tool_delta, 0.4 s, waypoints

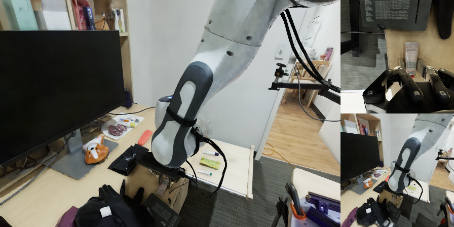R 9 536 462, -1 100 0, -90 -1 43, 37. Camera 550, 2 46 89, 100 -5 0

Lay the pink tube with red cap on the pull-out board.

R501500502501500500463
